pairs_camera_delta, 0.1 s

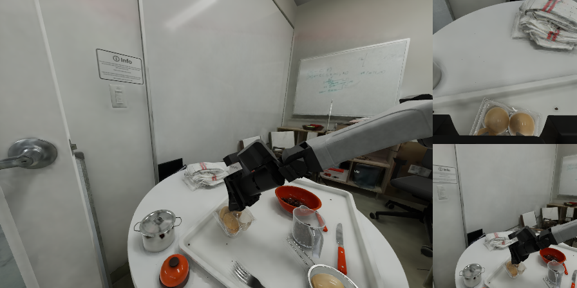R 62 202 470, -53 48 70, 72 -17 67, 36. Camera 400, 2 -97 -25

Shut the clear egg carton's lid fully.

position x=-9 y=+4 z=-10 rotation rx=-1.0 ry=+2.2 rz=+1.1 grip=+1
